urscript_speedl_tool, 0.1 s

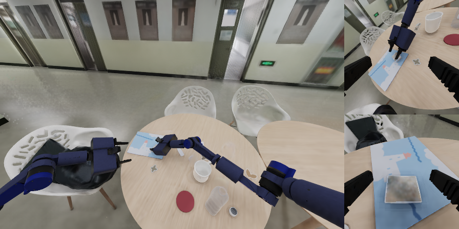R -116 660 514, -70 57 42, 52 0 86, 82. L -227 505 350, 71 51 48, 35 34 -87, 82. Base. Camera 725, 0 61 79, 100 0 0

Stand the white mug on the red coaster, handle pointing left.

speedl(in_tool([0.000, 0.000, 0.000, 0.00, 0.00, 0.00]), a=5) # right
rq_move(0) # right
speedl(in_tool([0.000, 0.000, 0.000, 0.00, 0.00, 0.00]), a=5) # left
rq_move(0) # left
set_base([0.000, 0.000, 0.00])
